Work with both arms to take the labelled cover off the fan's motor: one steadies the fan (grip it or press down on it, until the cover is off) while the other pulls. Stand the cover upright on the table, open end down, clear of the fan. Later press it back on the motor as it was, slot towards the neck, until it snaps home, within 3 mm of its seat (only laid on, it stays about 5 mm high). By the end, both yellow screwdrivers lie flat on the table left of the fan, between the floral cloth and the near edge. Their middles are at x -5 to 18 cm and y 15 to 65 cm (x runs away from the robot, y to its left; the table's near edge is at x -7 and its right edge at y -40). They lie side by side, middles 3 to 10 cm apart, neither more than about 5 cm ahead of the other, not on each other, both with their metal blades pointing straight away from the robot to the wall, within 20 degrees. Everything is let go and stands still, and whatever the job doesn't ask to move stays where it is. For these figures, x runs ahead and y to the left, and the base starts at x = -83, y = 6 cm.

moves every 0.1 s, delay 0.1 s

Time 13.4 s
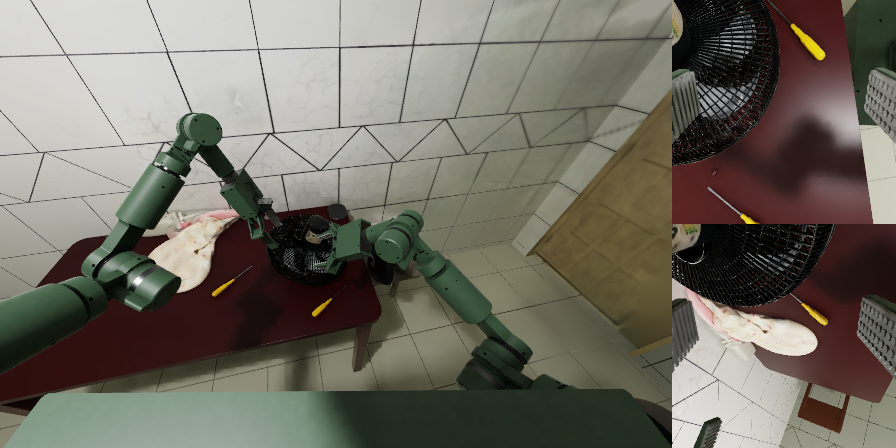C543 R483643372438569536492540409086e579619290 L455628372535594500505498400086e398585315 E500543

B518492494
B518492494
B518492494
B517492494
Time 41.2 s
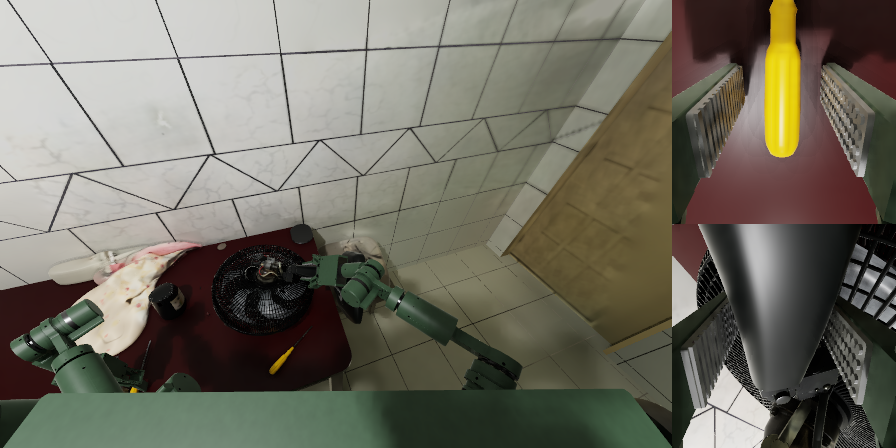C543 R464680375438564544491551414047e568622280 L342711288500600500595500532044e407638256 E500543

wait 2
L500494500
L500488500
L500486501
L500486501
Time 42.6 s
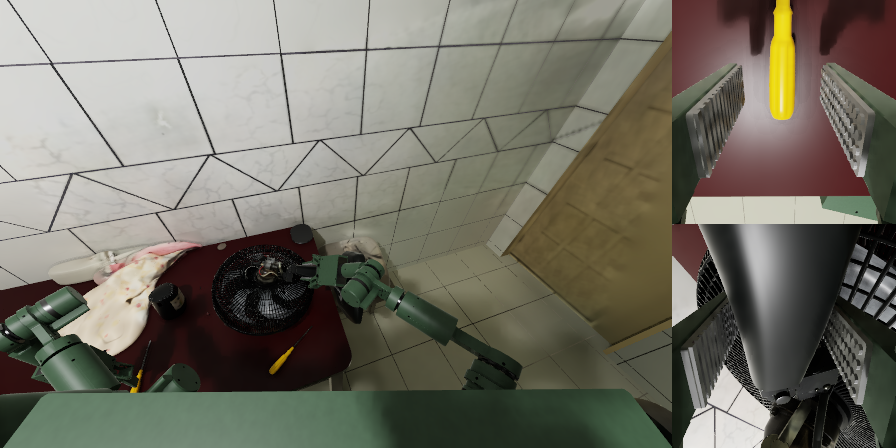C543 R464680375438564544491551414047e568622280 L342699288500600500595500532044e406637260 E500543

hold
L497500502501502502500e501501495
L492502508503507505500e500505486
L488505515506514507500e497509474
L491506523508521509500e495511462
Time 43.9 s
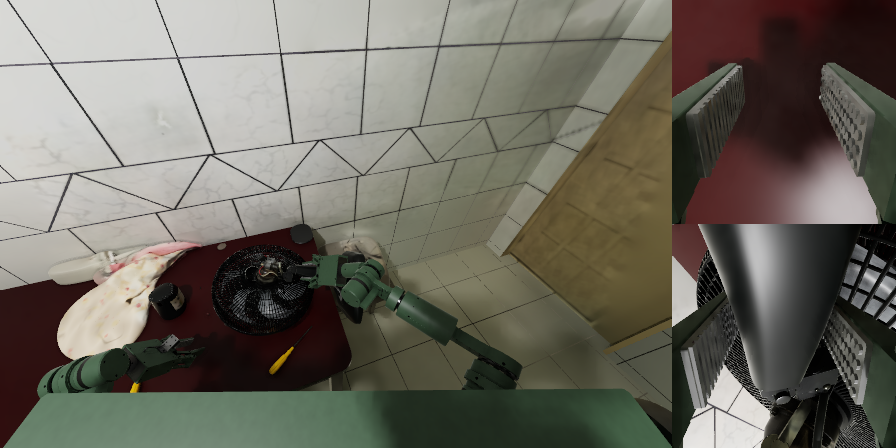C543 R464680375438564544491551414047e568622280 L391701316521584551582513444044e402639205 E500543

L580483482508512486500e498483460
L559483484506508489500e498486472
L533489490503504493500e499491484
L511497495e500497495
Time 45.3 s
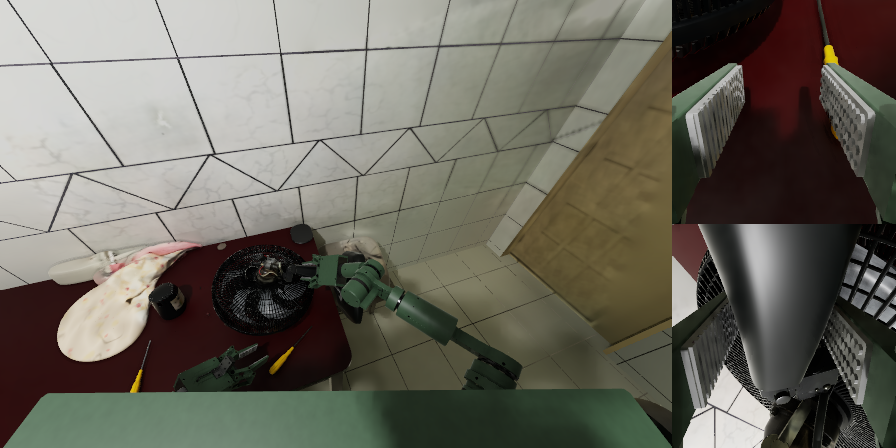C543 R464680375438564544491551414047e568622280 L442696309548561563578502438044e410626183 E500543

L529498494502498495500e514489491
L510499497e505496497
hold
hold
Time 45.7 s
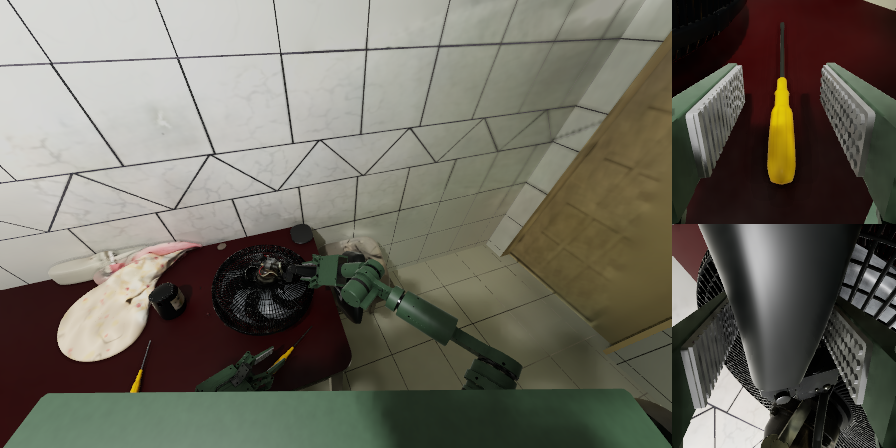C543 R464680375438564544491551414047e568622280 L449695308550557565579500439044e414623180 E500543

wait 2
L500506500
L500512501
L500513501
L499513501500501501500
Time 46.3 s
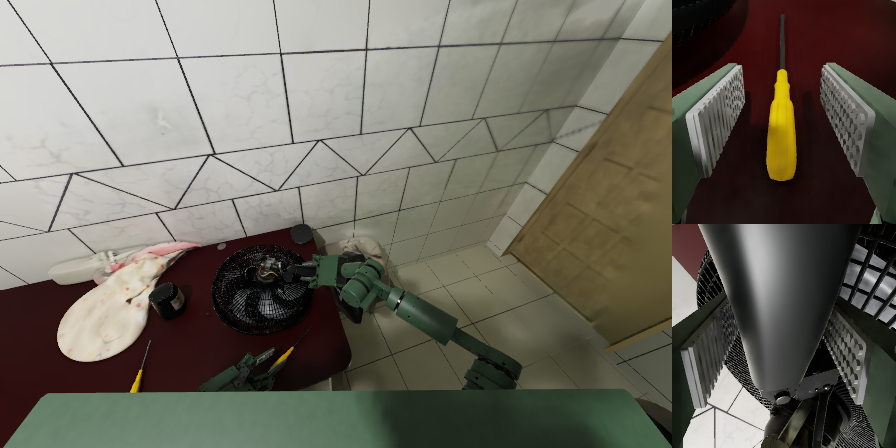C543 R464680375438564544491551414047e568622280 L449699308550557565580500439044e413624180 E500543

L499509501
L500508501
L500511500
L500511500
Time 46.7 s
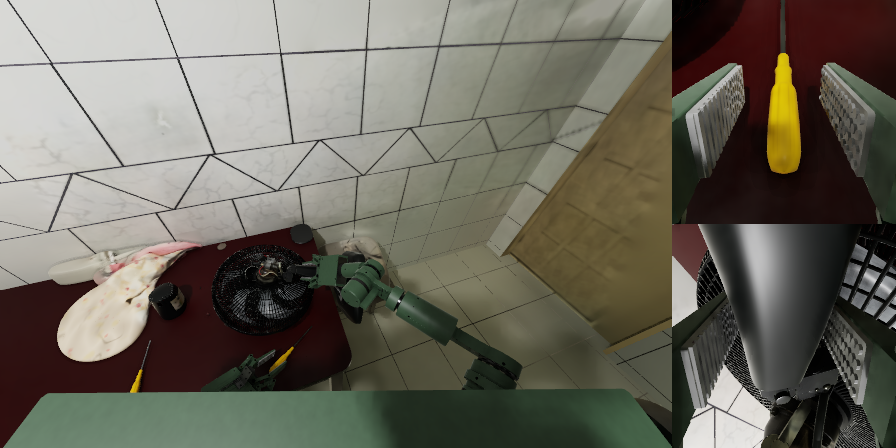C543 R464680375438564544491551414047e568622280 L449705308550558565579500439044e410626182 E500543

L500507500
L500506500
L500508501
L500506501
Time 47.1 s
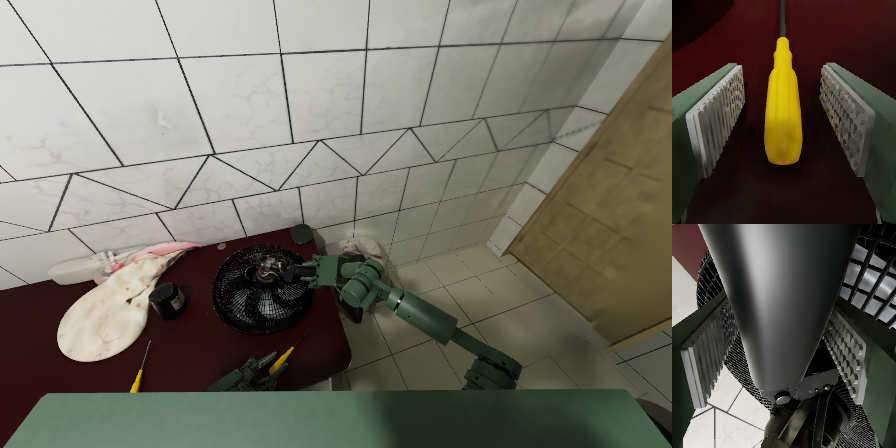C543 R464680375438564544491551414047e568622280 L449708308550558565579500439044e408626183 E500543

L500503500
L500504500
L500502500500500500460
L500500500500500500460
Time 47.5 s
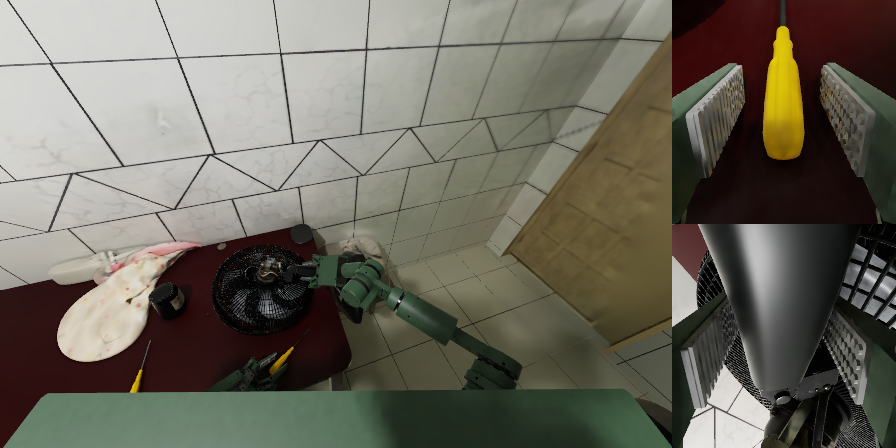C543 R464680375438564544491551414047e568622280 L449709308550558565579500439032e407627183 E500543

L500500500500500500468
L500500500500500500481
L500500500500500500481
L500500500500500500481
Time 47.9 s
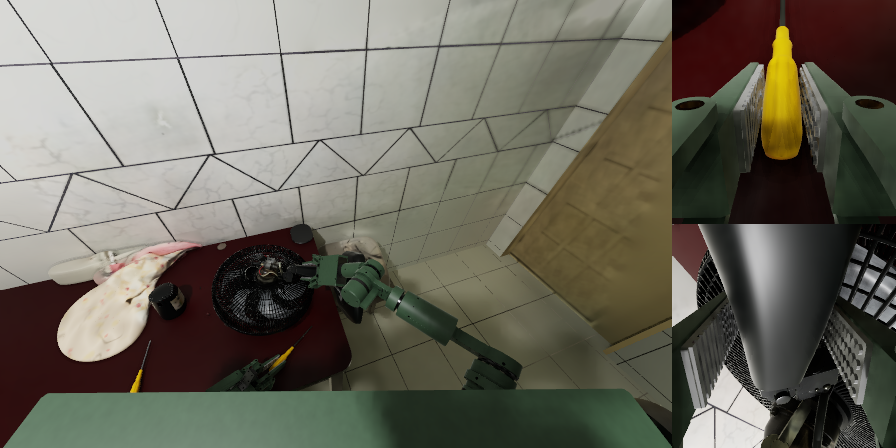C543 R464680375438564544491551414047e568622280 L449709308550558565579500439020e408627183 E500543

L500495500
L500490500
L500487500
L500486500
L500487500
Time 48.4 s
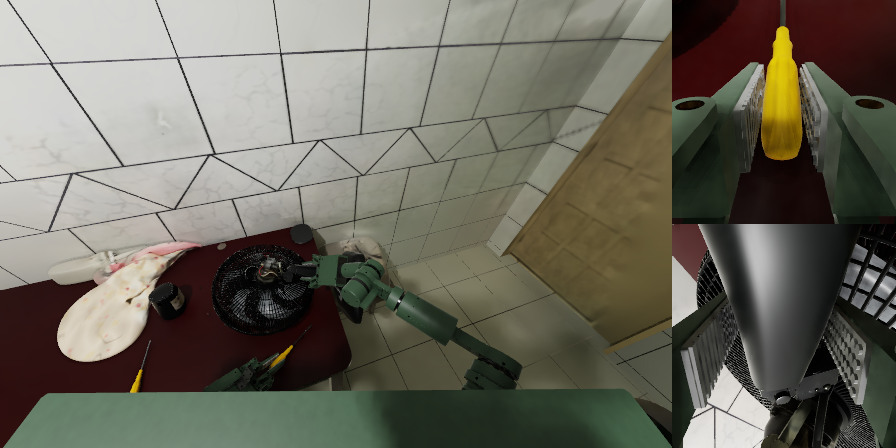C543 R464680375438564544491551414047e568622280 L449703308550558565579501439020e410626182 E500543

L500493500
hold
hold
hold
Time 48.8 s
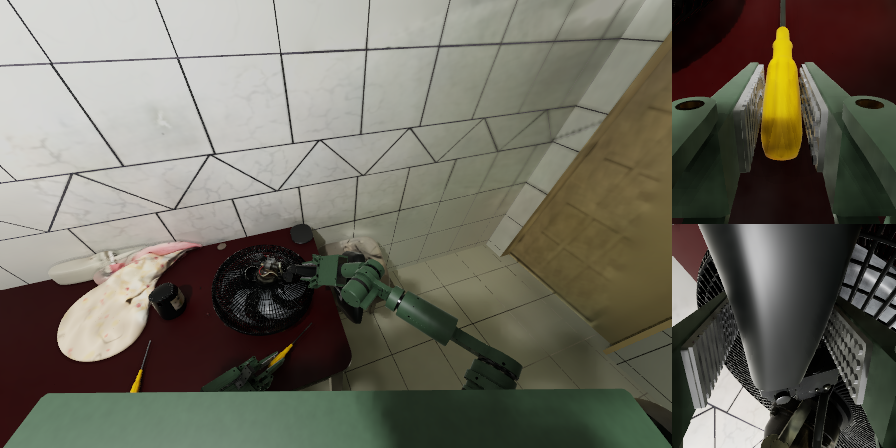C543 R464680375438564544491551414047e568622280 L449702308550558565579500439020e412623179 E500543

L495499493497497498490e500495494
L480498474491488494490e504479478
L464497455485479491490e510460463
L455496445482475490490e512450461
L456494449484476492490e511451467
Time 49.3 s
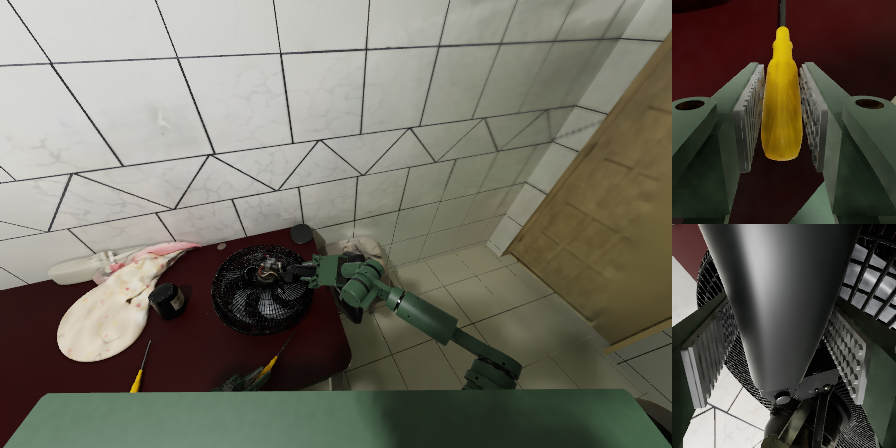C543 R464680375438565544491551414047e568622280 L435700292539565565592479466020e414612170 E500543

L470495465490484496490e508465480
L489498486496495499490e503486493
L498500497
hold
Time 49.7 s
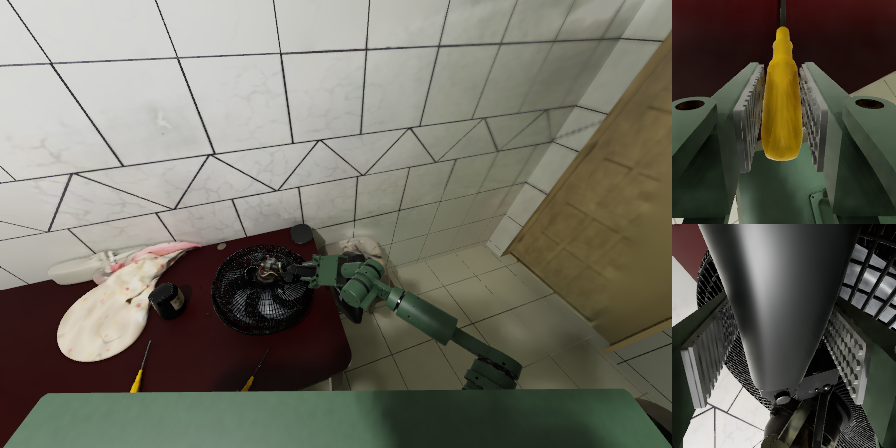C543 R464680375438565544491551414047e568622280 L427699283533569564594474481020e417602164 E500543

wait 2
L479499512502494501490e502503503
L431494535506481505490e503511509
L398485546510472506490e504516513
L419483532509478505490e504513511
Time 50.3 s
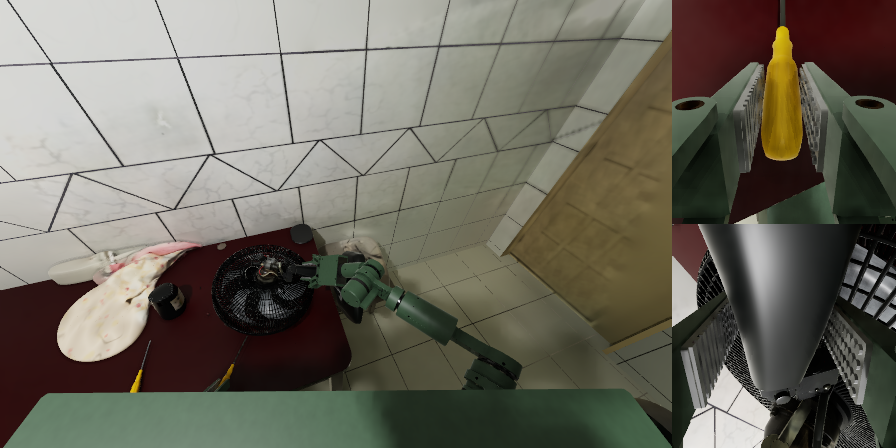C543 R464680375438565544491551414047e568622280 L397695297507563577598480507020e417605166 E500543

L468492512504492502490e502505504
L496499502
hold
hold
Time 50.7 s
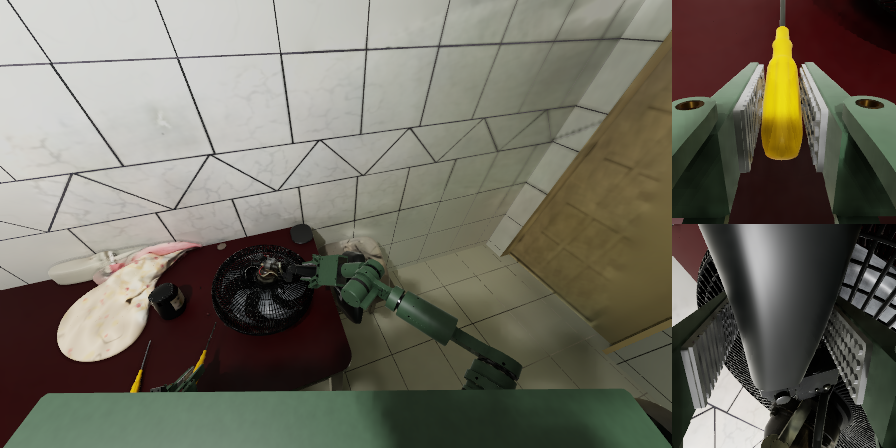C543 R464680375438564544491551414047e568622280 L392694298504562579598481510020e418607168 E500543

hold
L480508499500496503490e500503503
L432522493501487511490e497511508
L398525486503482517490e494516511
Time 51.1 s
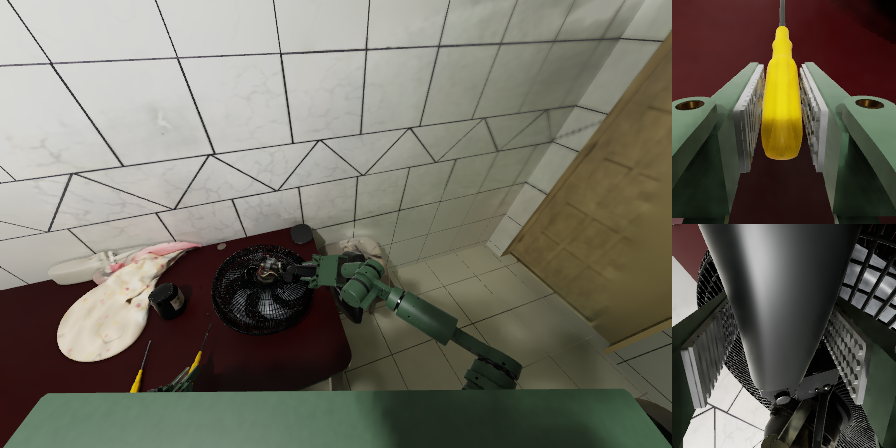C543 R464680375438564544491551414047e568622280 L378698297491561579597489520020e418609169 E500543

L417515485502486513490e495513510
L465505493501494505490e498506504
L495501500
hold
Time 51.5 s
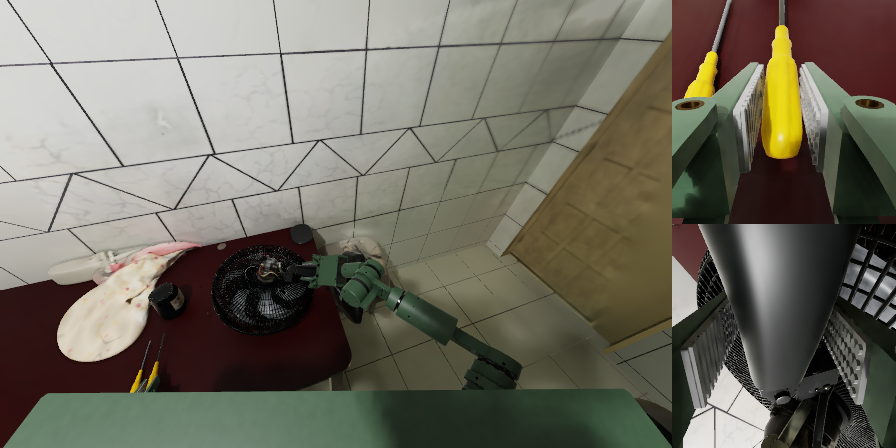C543 R464680375438564544491551414047e568622280 L357702293474557578595500532020e416613172 E500543

hold
hold
L500505500
L500511500
L500508500
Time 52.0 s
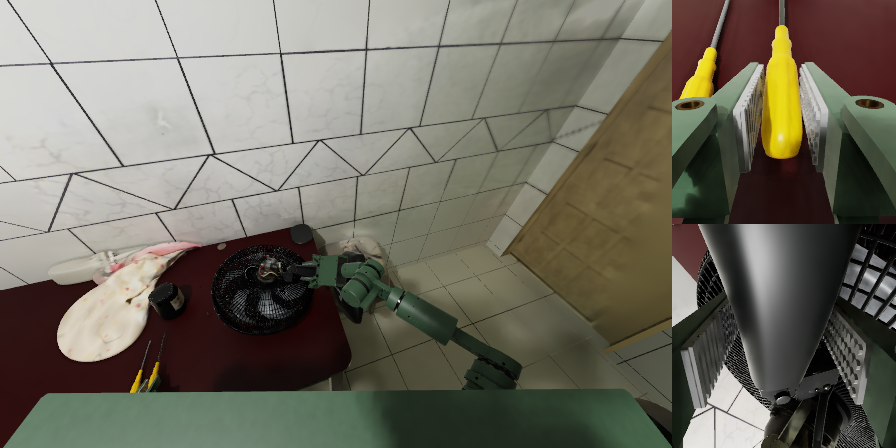C543 R464680375438564544491551414047e568622280 L357705293474557578595500532020e415613172 E500543

L500507500
L500509500
L500507501
L500505501
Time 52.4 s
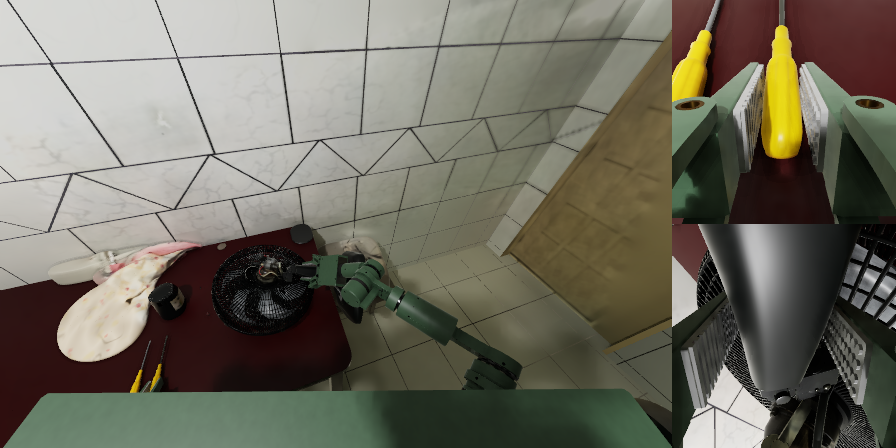C543 R464680375438564544491551414047e568622280 L357708293474557578595500532020e413615172 E500543

L500503500500500500526
L500500500500500500526
L500500500500500500524
L500500500500500500507
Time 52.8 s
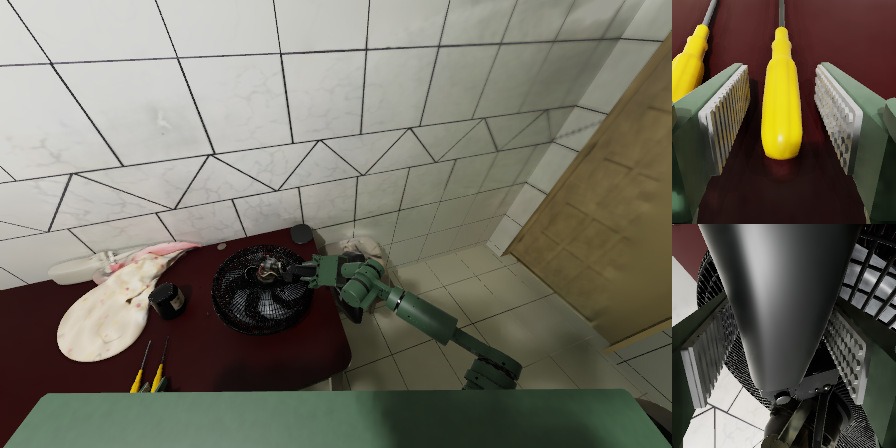C543 R464680375438564544491551414047e568622280 L356709293474557578595500532044e413615173 E500543

hold
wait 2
L500494500
L500488500
L500487499
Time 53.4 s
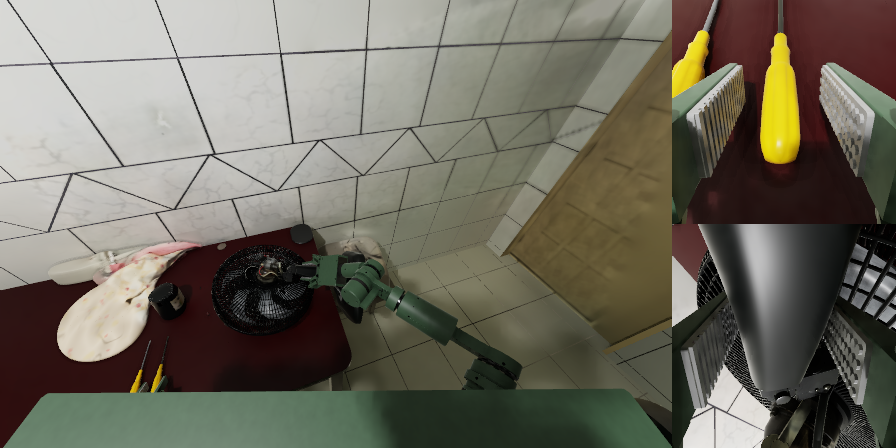C543 R464680375438564544491551414047e568622280 L357706293474557578595500532044e414614172 E500543

L500486499
L500489499
L499489500500500500540
L500488500500500500540
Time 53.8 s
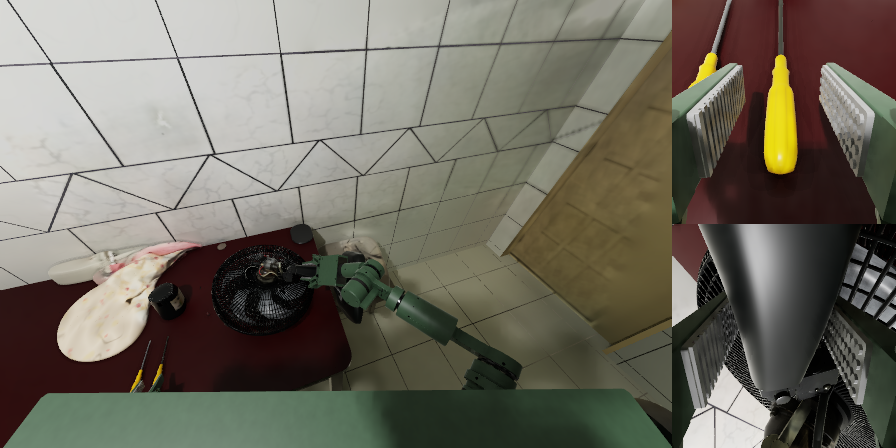C543 R464680375438564544491551414047e568622280 L357701293474557578595500531054e417612172 E500543

L500492499500499500531
L500497499500499500512
hold
hold
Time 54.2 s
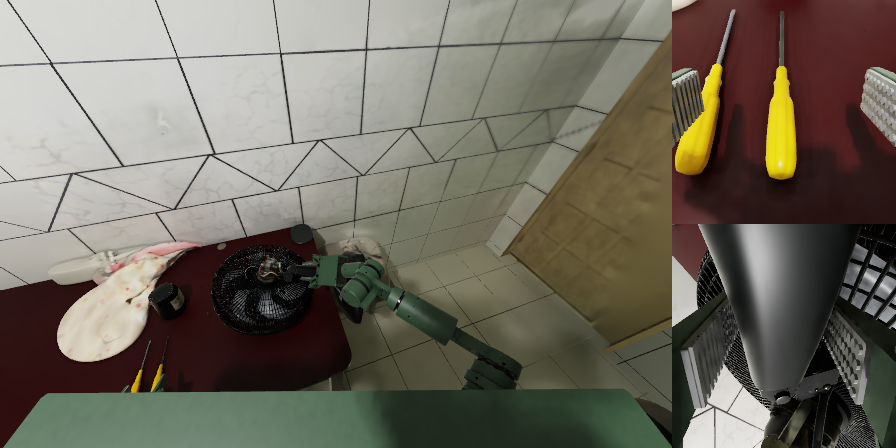C543 R464680375438564544491551414047e568622280 L357699293474557578595500532084e418612172 E500543

hold
L501501504499502499500e495503501
L504504515499506498500e485511504
L507505529499509497500e472520509
L506504539498513497500e460527515
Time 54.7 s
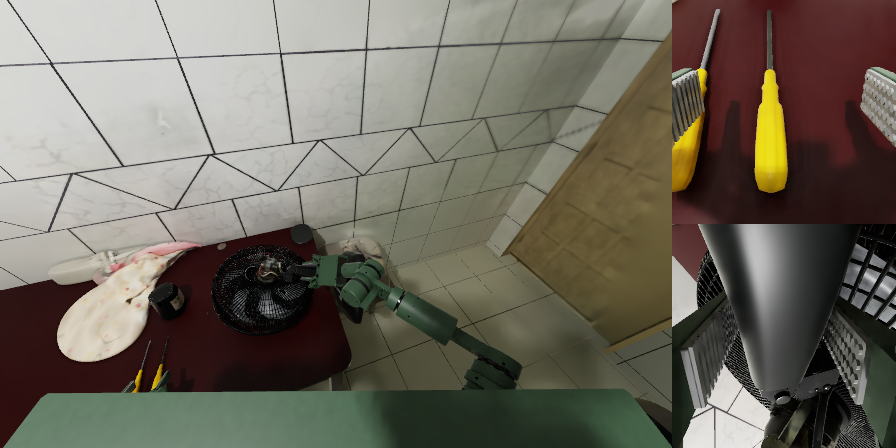C543 R464680375438564544491551414047e568622280 L359701299482559578597497524084e411617175 E500543

L502501546497515497500e450531523
L495496550496515499500e444531531
L486489550496515501500e441528538
L477482548495513503500e440522543
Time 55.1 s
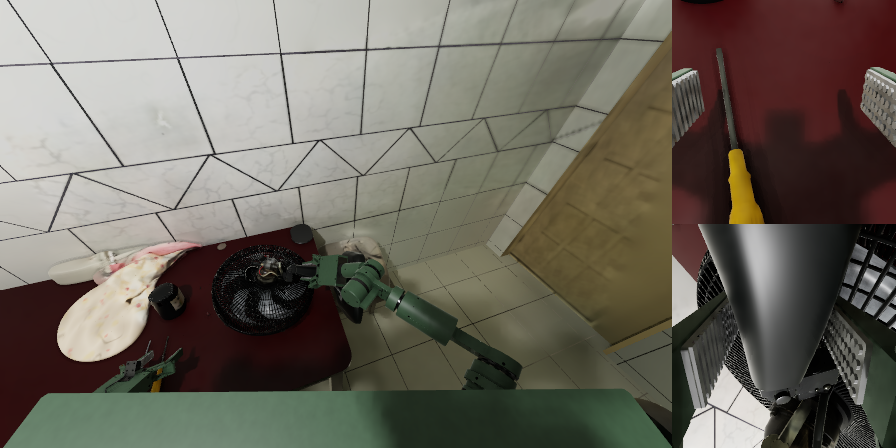C543 R464680375438564544491551414047e568622280 L356700321504566575600496499084e386629189 E500543

L470475544495510505500e443514545
L466470538496507506500e450507543
L467470531496505506500e458502539
L473474523497503504500e469499530
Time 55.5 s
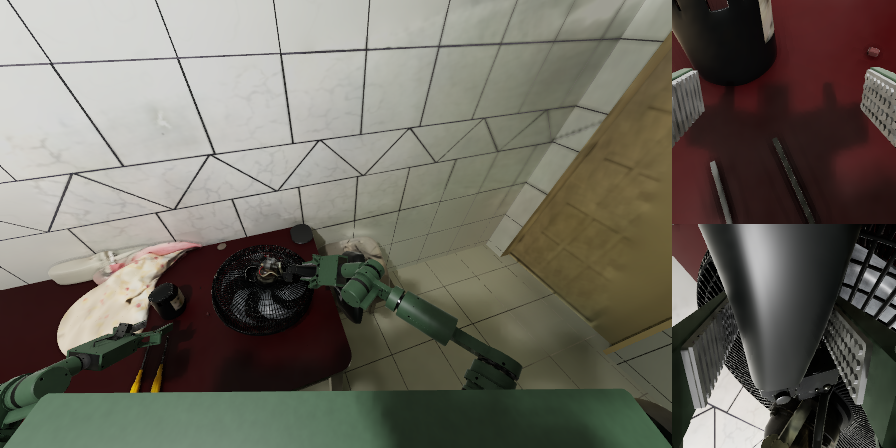C543 R464680375438564544491551414047e568622280 L342689335506573569599503488084e367633203 E500543

L484483514499501502500e482498518
L494492506e494499506
L499498501
hold
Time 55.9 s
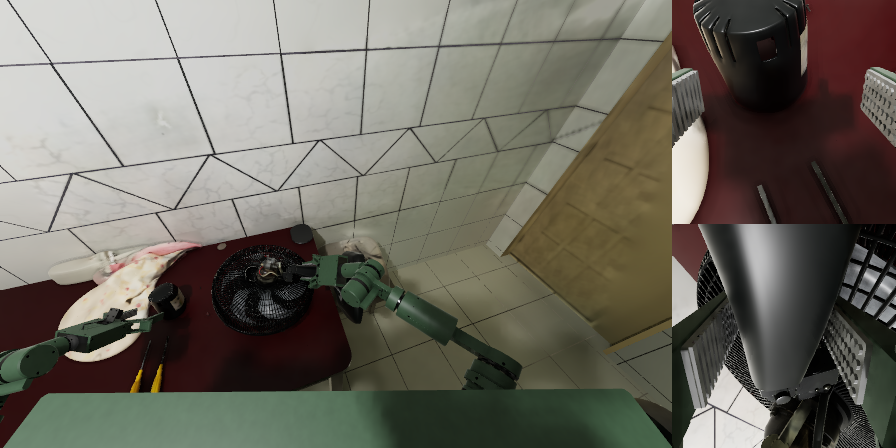C543 R464680375438564544491551414047e568622280 L339686338505573568599505488084e361633210 E500543

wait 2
L500500505499499500500e499502507
L500501517496496498500e499507526
L498498532494491497500e499510546
L494490542494488497500e499508559
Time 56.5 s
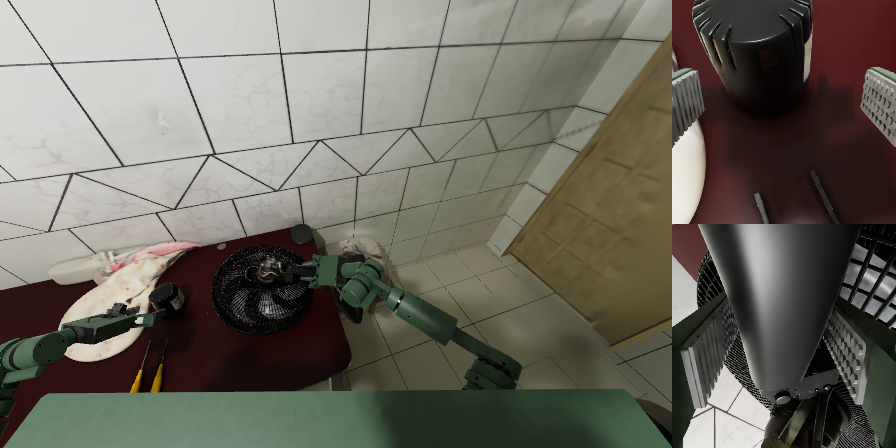C543 R464679375438564544491551414047e568622280 L339686345502577564600501496084e361635220 E500543

L492482543495487498500e499504561
L490478538497488500500e500499553
L493482524498492500500e500497534
L498492510e500498513
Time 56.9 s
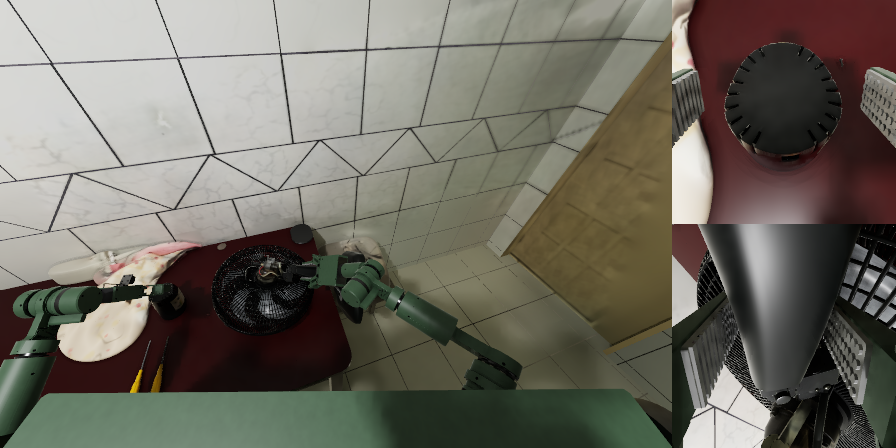C543 R464680375438564544491551414047e568622280 L335679359493581558599500513084e360636239 E500543

L499498503
hold
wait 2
L500505500
L500511500
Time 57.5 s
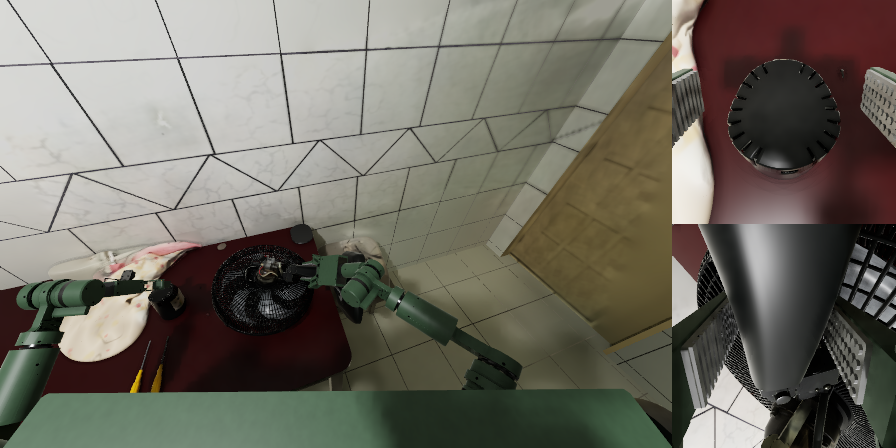C543 R464680375438564544491551414047e568622280 L335679360493581558599500513084e361636241 E500543

L500514499
L500514499
L500509499
L500508499
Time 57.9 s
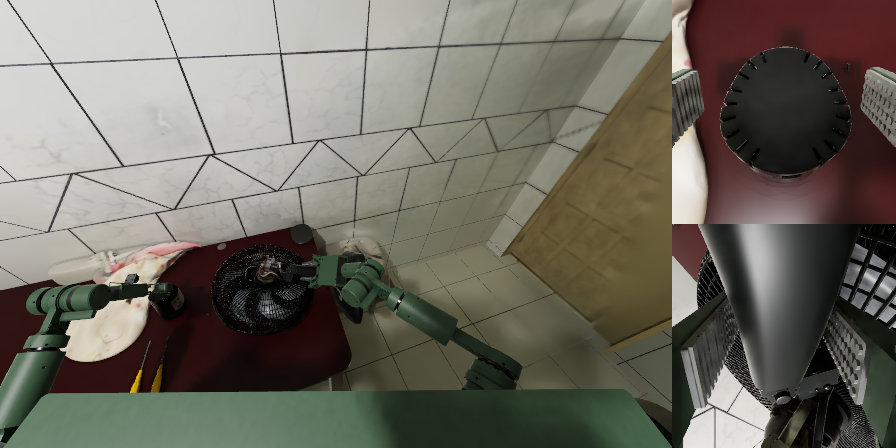C543 R464680375438564544491551414047e568622280 L335685360493581558599500513084e362637240 E500543

L500510499
L501509499
L501509500
L500509500
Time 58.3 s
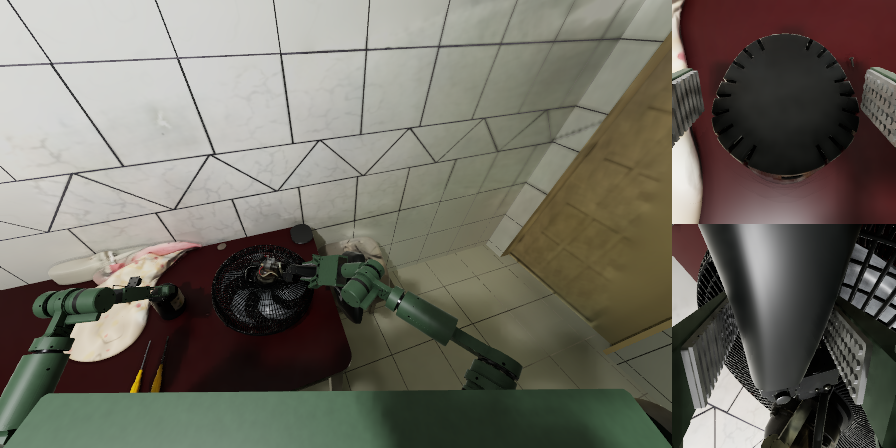C543 R464680375438564544491551414047e568622280 L335688360493581558599500513084e363637240 E500543

L500505499
L500505499
L500506500
L500504499
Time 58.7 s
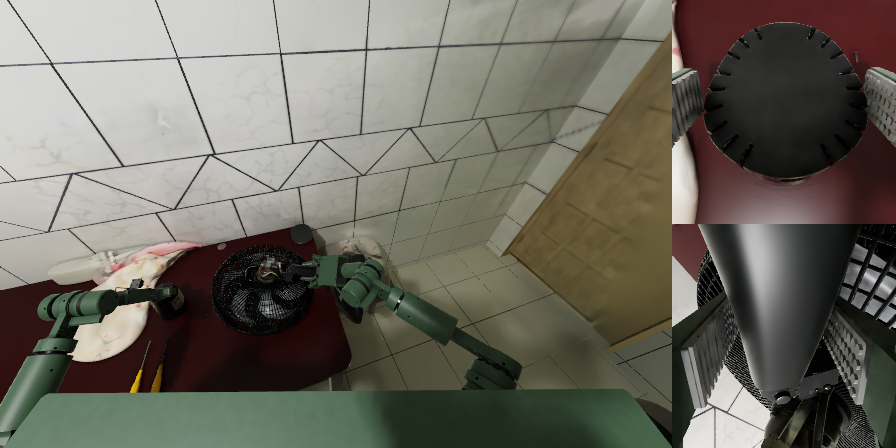C543 R464680375438564544491551414047e568622280 L335691360493581558599500513084e363637239 E500543

L500501499500500501477
L500500500500500500477
L501500500500500500481
L500500500500500500481
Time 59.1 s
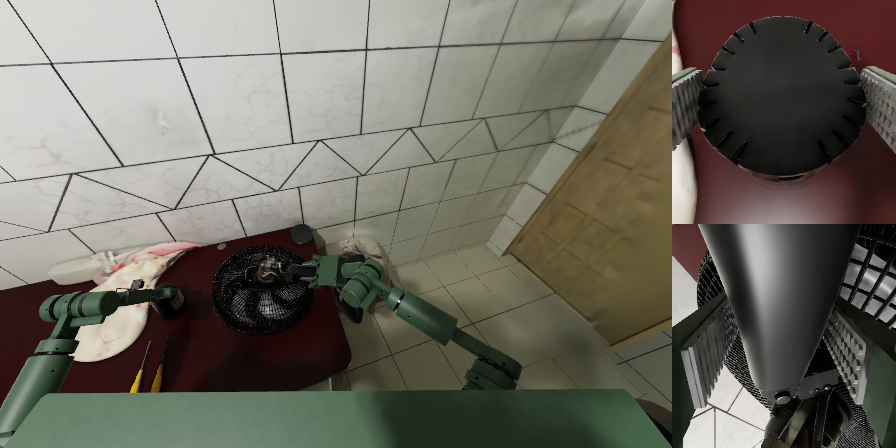C543 R464680375438564544491551414047e568622280 L334691360492581558599500513080e364638239 E500543

L500501500500500500482
L500496500
L501492499
L500489500
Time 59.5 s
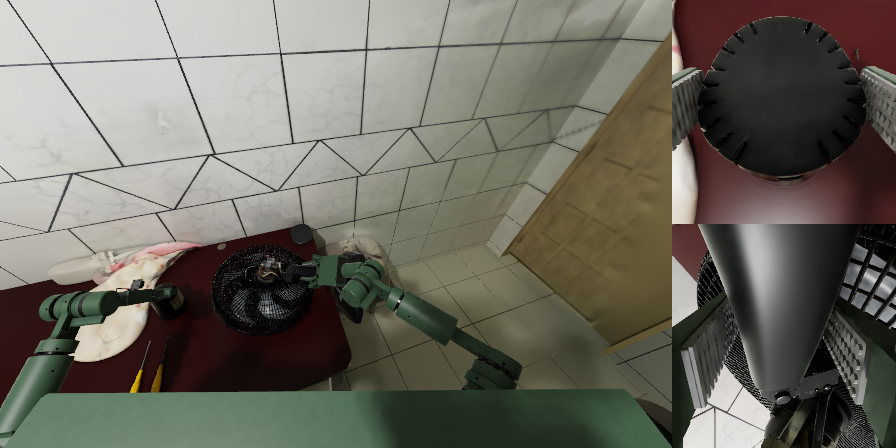C543 R464680375438564544491551414047e568622280 L335690359492581558599500513080e363637239 E500543

L499486501
L499485501
L500492501
L500498501
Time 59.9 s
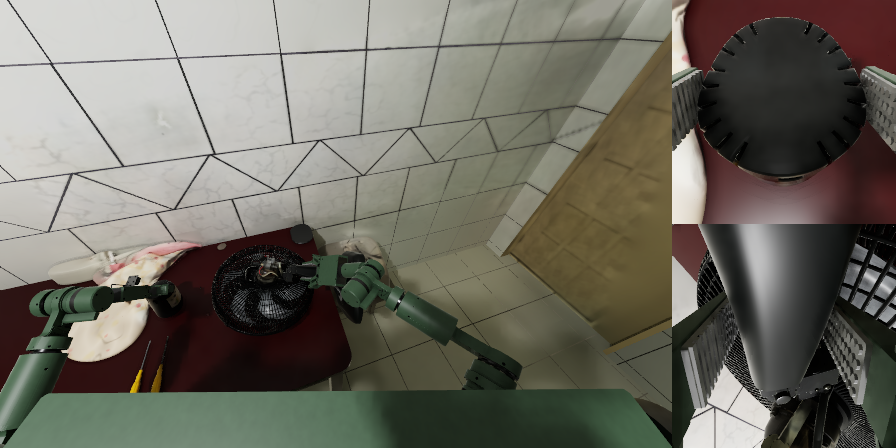C543 R464680375438564544491551414047e568622280 L335685359492581558599500513080e362637240 E500543

hold
hold
L503497504500501499490e500499504
L514489511500504498490e499498514
L527478521500508497490e499495526
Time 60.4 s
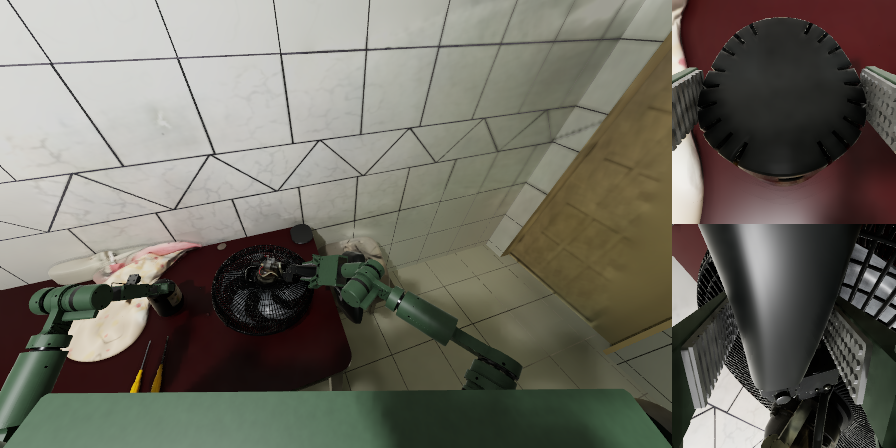C543 R464680375438564544491551414047e568622280 L338683361495581558599499510080e362636245 E500543

L538466528500513496490e499491539
L547453531500517495490e499486548
L553441530500520496490e498479554
L555431526502524498490e498473556
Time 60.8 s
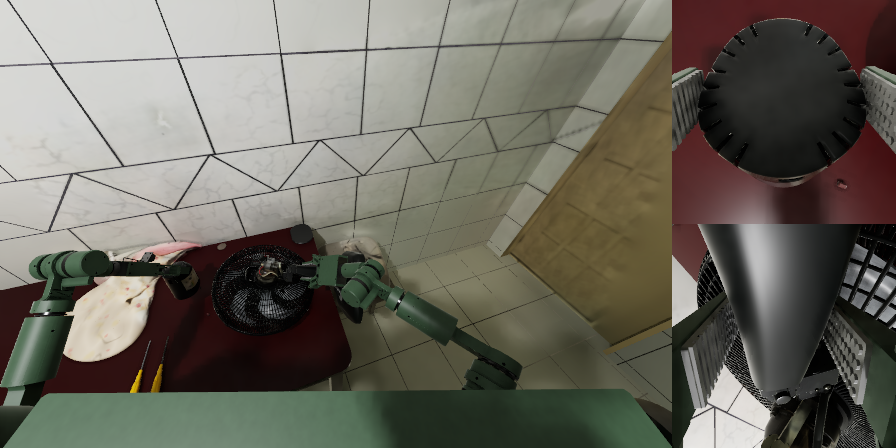C543 R464680375438564544491551414047e568622280 L358665373515582555598492485080e361630262 E500543

L554424518503526499490e498467554
L549421507503527501490e498461552
L542421498504528504490e498457547
L533426492504526506490e498456541
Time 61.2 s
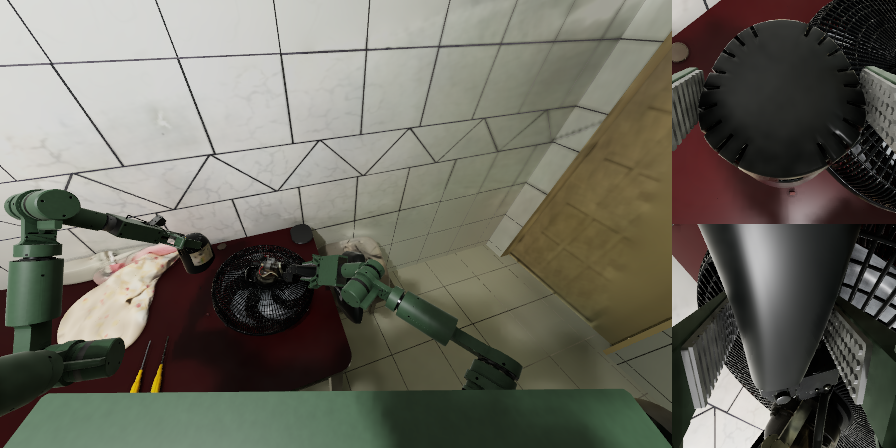C543 R464680375438564544491551414047e568622280 L380632376536581546583495445080e360615283 E500543

L524436487504523506490e499459533
L516448485504519506490e499465524
L510461488503514505490e499473516
L505477493502508503490e499483509
